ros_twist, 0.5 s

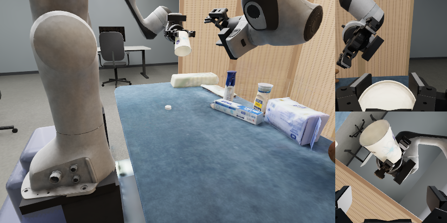R 461 -100 366, -10 99 -6, -61 -2 79, 85. L 420 58 355, -19 -98 -2, -98 19 2, 46. Camera 48 -731 375, 33 86 -39, 93 -36 0

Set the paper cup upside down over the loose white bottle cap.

right_twist: {linear: {x: -0.003, y: 0.019, z: -0.024}, angular: {x: -0.35, y: 0.07, z: 0.13}}
right_gripper: {position: 0.085}
left_twist: {linear: {x: -0.037, y: 0.034, z: -0.134}, angular: {x: 0.48, y: -0.08, z: 0.01}}
left_gripper: {position: 0.046}
